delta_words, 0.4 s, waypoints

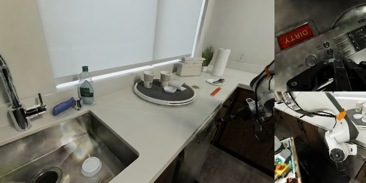R 542 492 684, -68 65 35, -70 -43 -57, 0. Camera 420, 2 42 91, 100 -5 0

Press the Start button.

R left 1 down 1 away 3 tipaway 0 close 1
